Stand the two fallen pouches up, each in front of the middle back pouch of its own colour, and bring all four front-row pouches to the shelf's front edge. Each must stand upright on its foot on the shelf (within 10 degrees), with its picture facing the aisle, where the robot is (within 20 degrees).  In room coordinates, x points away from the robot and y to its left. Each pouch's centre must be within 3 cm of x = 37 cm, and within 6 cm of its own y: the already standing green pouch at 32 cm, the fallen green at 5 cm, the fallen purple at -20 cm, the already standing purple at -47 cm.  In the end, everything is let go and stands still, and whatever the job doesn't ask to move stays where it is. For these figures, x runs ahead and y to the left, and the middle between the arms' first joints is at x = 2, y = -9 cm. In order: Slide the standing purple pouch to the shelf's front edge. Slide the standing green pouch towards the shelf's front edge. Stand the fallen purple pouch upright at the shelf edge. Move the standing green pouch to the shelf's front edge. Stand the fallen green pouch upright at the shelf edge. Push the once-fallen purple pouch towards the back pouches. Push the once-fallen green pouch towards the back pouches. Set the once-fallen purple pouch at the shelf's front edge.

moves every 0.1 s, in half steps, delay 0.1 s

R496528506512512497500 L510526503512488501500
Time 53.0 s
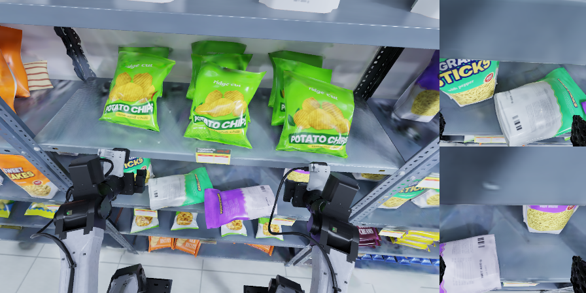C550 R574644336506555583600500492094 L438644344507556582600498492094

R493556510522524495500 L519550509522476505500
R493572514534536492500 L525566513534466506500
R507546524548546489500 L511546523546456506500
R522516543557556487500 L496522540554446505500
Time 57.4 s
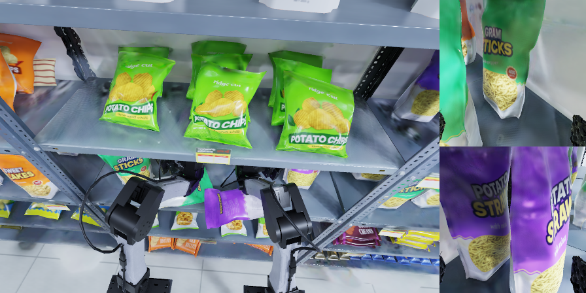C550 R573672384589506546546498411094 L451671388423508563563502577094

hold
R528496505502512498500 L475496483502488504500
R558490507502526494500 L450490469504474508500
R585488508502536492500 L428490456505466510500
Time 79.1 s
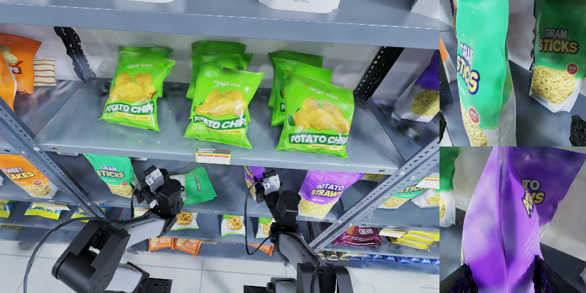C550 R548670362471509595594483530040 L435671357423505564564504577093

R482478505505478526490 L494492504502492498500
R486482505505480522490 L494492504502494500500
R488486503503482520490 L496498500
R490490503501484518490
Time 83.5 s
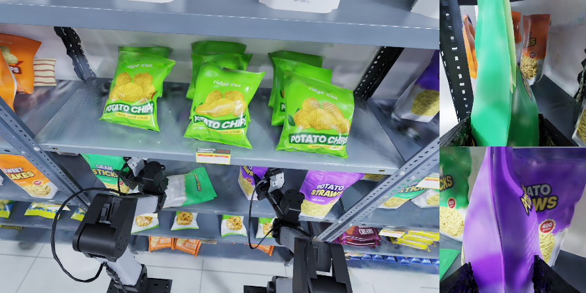C550 R547670364460503592592499540040 L412667364407500536536506593045

L489498475508480498490
L493504480506486498490
L495508486506490498490
L495510486506492498490
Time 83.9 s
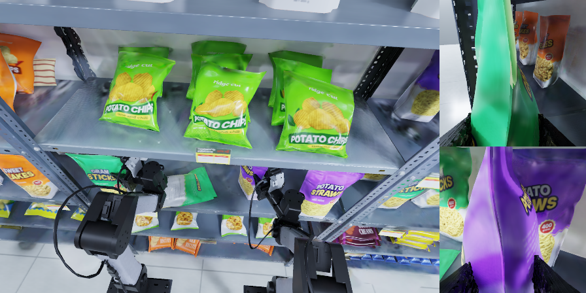C550 R547670364460502592592499540040 L410667361404500528528505596045

L497514488506494496490
L497512488506494496490
L497508490504494498490
L497502490
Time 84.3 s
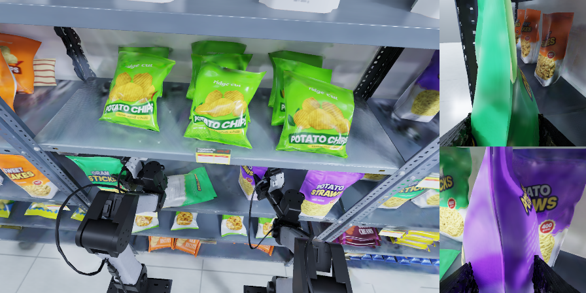C550 R547670364460502592592499540040 L410669361404501527527504596045

L497500490504496500540
L499500490504496500540
L499500490504496500540
L499506490496496500513
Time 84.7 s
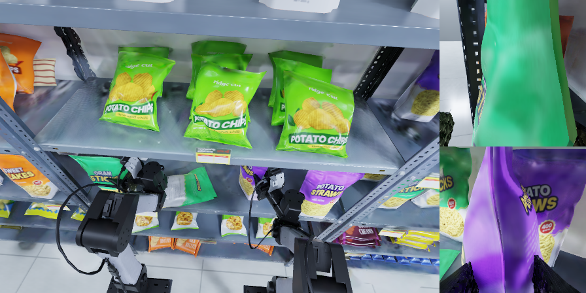C550 R547670364460502592592499540040 L410668361404500527527500596083

L500510492492498500508
L500512494492498500500
L500512496492500500500
L500510496494500500500
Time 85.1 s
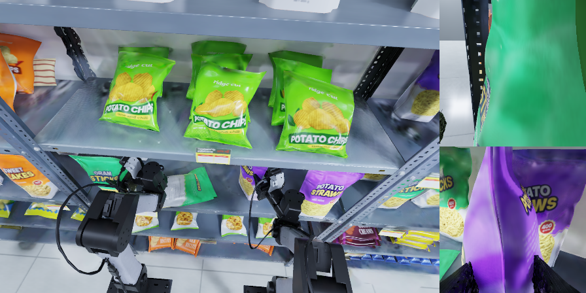C550 R547669364460502592592499540040 L410668360403501525525500597093

L500508498
L500506498
L500504498
L500502496
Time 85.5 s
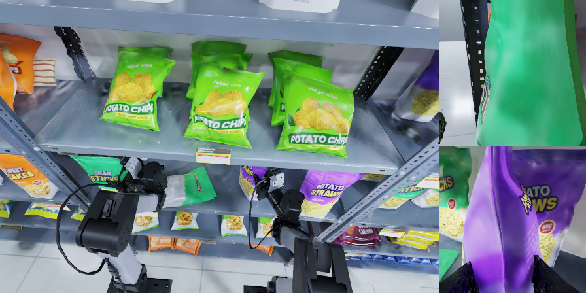C550 R547669364460502592592499540039 L410669360403501525525502597093

hold
hold
L529502488500512500500
L559502483500524502500
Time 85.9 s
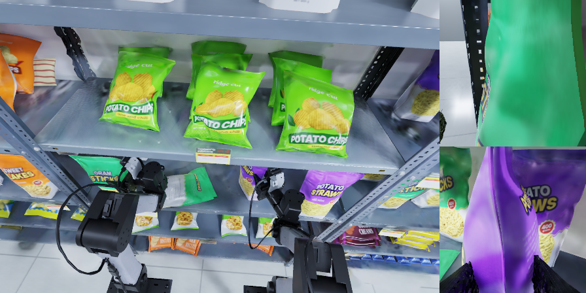C550 R547669364460502592592499540039 L410670360403501525525502597093

L573500482502528502500
L581492486502532502500
L577486486502532502500
L575488484492534508500
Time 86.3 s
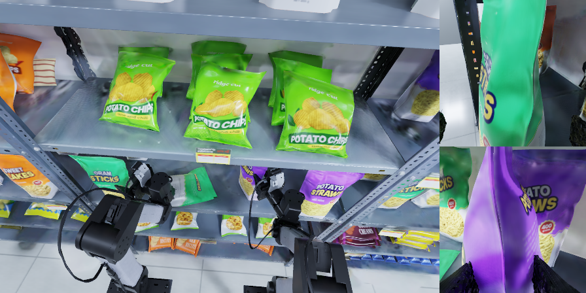C550 R547669364460502592592499540039 L420672356408501539539507592093

L573494486483534513500
L567500488475532517500
L564498493473532519500
L560496495473532519500
